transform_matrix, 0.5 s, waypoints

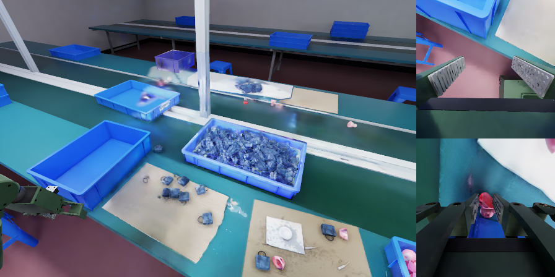R 245 -816 18, 1 17 -99, -100 2 -1, 27. L 454 441 104, 33 2 -94, 1 -100 -1, 85. Base. Camera 109 2 679, 79 1 -61, 1 -100 0
right matrix: -0.020 -1.000 0.010 0.245 -0.985 0.022 0.170 -0.816 -0.171 -0.007 -0.985 0.018; gripper: 0.027
left matrix: 0.943 0.009 0.333 0.454 0.004 -1.000 0.017 0.441 0.333 -0.014 -0.943 0.104; gripper: 0.085
base: 0.000 0.000 0.000

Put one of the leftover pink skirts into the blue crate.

right matrix: -0.030 -1.000 0.003 0.244 -0.983 0.030 0.180 -0.821 -0.180 0.002 -0.984 0.057; gripper: 0.022
left matrix: 0.943 0.009 0.333 0.454 0.004 -1.000 0.016 0.441 0.333 -0.014 -0.943 0.104
base: 0.000 0.000 -0.001
